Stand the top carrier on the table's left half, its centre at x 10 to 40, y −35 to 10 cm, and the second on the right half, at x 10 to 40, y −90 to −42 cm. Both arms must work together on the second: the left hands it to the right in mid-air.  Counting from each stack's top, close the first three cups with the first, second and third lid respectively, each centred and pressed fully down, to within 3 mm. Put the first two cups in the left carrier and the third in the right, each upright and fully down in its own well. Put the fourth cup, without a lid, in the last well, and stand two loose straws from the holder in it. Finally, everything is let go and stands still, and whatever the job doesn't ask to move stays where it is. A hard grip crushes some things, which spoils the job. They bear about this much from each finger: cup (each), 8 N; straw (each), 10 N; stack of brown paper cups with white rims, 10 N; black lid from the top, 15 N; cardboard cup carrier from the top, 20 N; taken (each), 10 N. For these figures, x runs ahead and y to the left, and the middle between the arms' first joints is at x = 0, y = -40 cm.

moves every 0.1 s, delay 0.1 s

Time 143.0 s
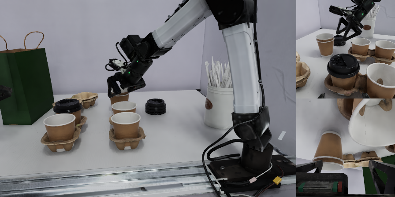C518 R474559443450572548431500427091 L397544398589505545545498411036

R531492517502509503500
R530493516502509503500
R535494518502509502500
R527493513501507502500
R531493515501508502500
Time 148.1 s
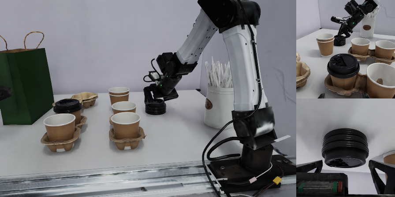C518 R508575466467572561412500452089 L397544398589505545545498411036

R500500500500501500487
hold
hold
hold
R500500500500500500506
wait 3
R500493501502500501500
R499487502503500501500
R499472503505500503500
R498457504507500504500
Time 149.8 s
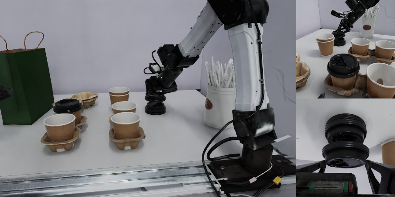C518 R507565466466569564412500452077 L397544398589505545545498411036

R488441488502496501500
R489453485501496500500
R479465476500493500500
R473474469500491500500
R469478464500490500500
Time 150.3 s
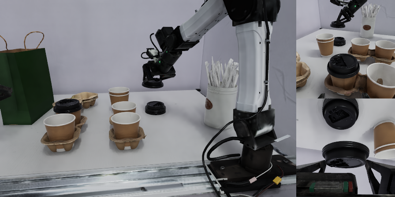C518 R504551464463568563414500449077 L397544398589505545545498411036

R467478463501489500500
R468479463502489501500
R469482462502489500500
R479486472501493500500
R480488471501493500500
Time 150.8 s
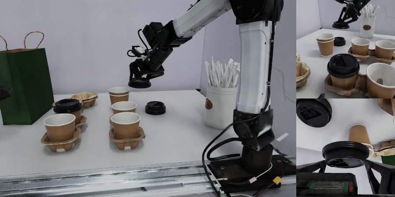C518 R490548451453568556423500436077 L397544398589505545545498411036

R479490470501493500500
R474489464501491500500
R480488471501493500500
R480487471501493500500
R481487472501493500500
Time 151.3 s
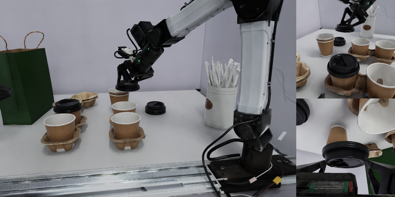C518 R480548440448569550431500427077 L397544398589505545545498411036

R474486466501491500500
R479485472502493501500
R478483474502494501500
R476482475502494502500
R470482470502492502500
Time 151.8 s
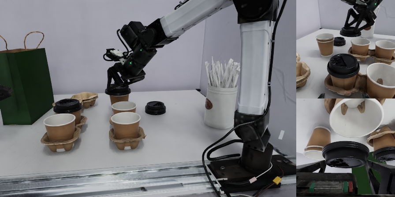C518 R472549429444571543440500420077 L397544398589505545545498411036

R475482476502494502500
R475485477501494501500
R475489477501494500500
R469491471501492500500
R476491476501493500500
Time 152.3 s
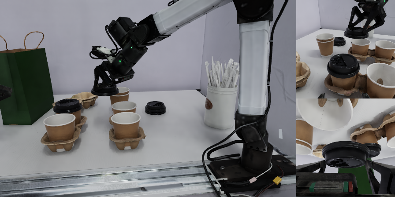C518 R462546419438570537449500414077 L397544398589505545545498411036

R475491475501493500500
R474489476500493500500
R468489469501491500500
R475490475501493500500
R476492473500493500500
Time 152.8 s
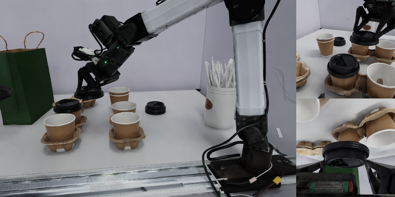C518 R451546408435570529459500409077 L397544398589505545545498411036

R475491474500492500500
R468489469500491500500
R475490474500492500500
R477496473500492500500
R480502475500492500500
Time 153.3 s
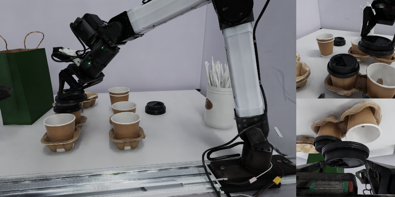C518 R442545398433570523468500405077 L397544398589505545545498411036

R478503476500492500500
R481507479501493501500
R486505486501495502500
R490503492501497503500
R492505495501497503500
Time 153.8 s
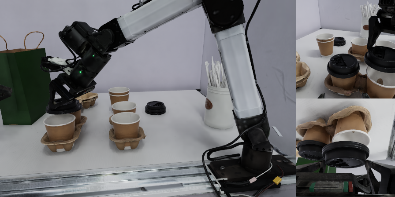C518 R437551393433572519473500404077 L397544398589505545545498411036

R494509494501497502500
R495510493501497501500
R495508493501497501500
R494505493501497502500
R494506492501497502500
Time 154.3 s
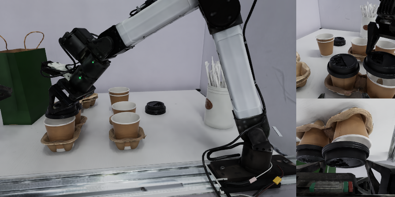C518 R436554393433572519473500404077 L397544398589505545545498411036

R495505492501497502500
R495502493501497501500
R496499493501497501500
R495497494501497501500
R496497494501497501500
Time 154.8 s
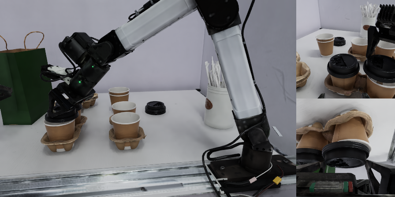C518 R436557392433571518474500404077 L397544398589505545545498411036

R496496494501497502500
R496496495501497502500
R497497496
R499498498
hold
hold
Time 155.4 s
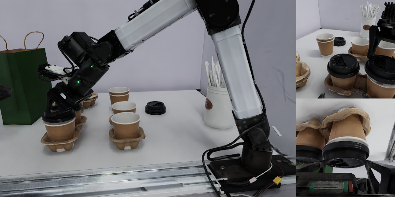C518 R435556391431570517476501403077 L397544398589505545545498411036

hold
R501502499
R501503498499501499500
R501505498
R501507498499501498500
R501510500
R501513501499501497500
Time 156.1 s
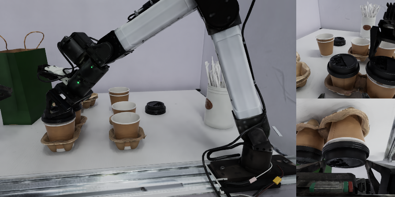C518 R435556390431570517477501403077 L397544398589505545545498411036

R501514501499501496500
R502514501499501496500
R502511501499501497500
R503511500499501497500
R503511500499501497500
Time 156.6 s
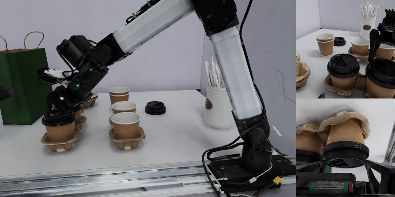C518 R434559390432571516477501403077 L397544398589505545545498411036

R503511501499501497500
R503511500499501497500
R503511500499501496500
R504511500499501496500
R504510500499501497500
R504508500499501497500
R504505500
R504505500
R504504500
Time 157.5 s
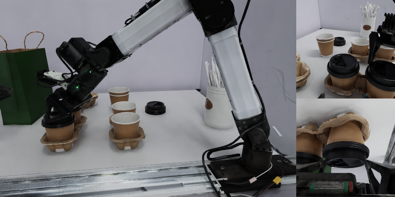C518 R434560390432571516477500403077 L397544398589505545545498411036

R504504500
R504504500
R504504500
R504504500
R504504500
R504504500
R503504500
R503503500
R502503500
R502502500
R502503500
R502503500
R502502500
R502502500
R502502500
R502502500
R502502500
R502502500
R502500500500500499514
R502498500500500500508
R500490500501500502500
R496479501502500506500
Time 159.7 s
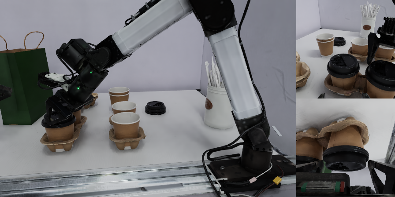C518 R436561390434574516477500403087 L397544398589505545545498411036

R496474501502500507500
R496471501502500508500
R495468501502500509500
R494468502502500510500
R492466502503500511500
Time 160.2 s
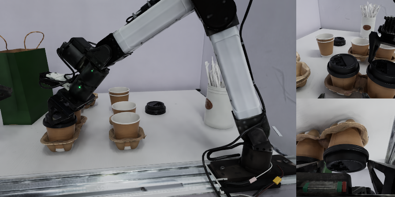C518 R437561389436575515477500403086 L397544398589505545545498411036

R490463502503500512500
R490460503503500513500
R489458503503500514500
R487458503503500515500
R486458503504500515500
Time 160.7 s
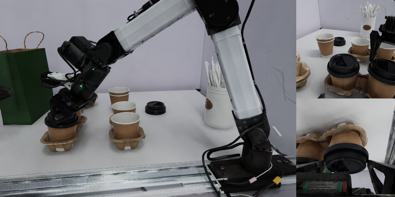C518 R439561389438577515477500403086 L397544398589505545545498411036

R484458504504500516500
R484458504504500516500
R483458504504500516500
R483458504504500516500
R482459504504500516500
R481462504504500515500
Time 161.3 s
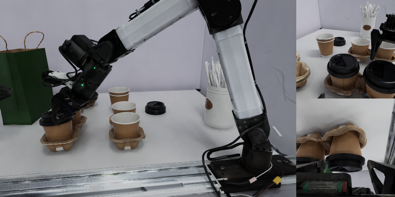C518 R440559389437576515477500403085 L397544398589505545545498411036

R482469504503500513500
R484479504503500511500
R486486503502500508500
R488489503502500507500
R492492502501500504500
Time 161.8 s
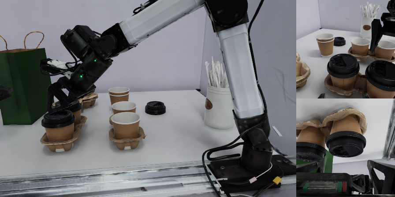C518 R437552389430570517477500403085 L397544398589505545545498411036

R494495501
R497498501
R498499500
hold
R500502500
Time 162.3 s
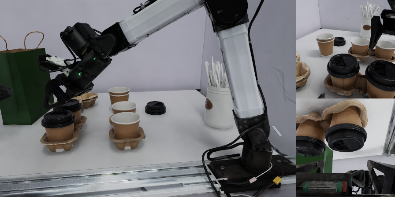C518 R435550390428567517477500403085 L397544398589505545545498411036

R500503500
R500504500
R501505500
R501505500
R501505499
